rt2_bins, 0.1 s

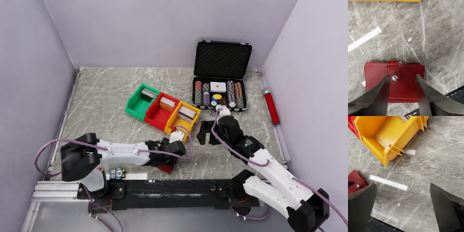R 213 -162 146, 68 35 -64, 24 -94 -26, 85. L 148 3 53, 51 -28 -81, -47 -88 1, 40. Camera -178 11 960, 51 -3 -86, -1 -100 2

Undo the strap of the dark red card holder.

0 128 128 128 128 128 128 0 128 128 128 128 128 128 136
